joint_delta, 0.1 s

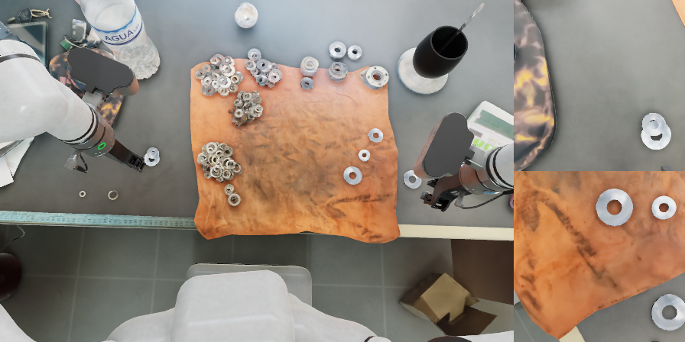R joints 26 43 -93 -104 -81 -102 155, 255 -351 49, 1 0 -100, 87 -49 1, 26. L joints -65 -59 117 93 83 103 -209, 314 221 45, 0 0 -100, -42 -91 0, 33. Camera 145 -6 716, 22 -2 -98, -1 -100 2

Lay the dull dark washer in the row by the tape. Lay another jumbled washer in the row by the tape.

R475497517508498495479499 L482489505486501504496501
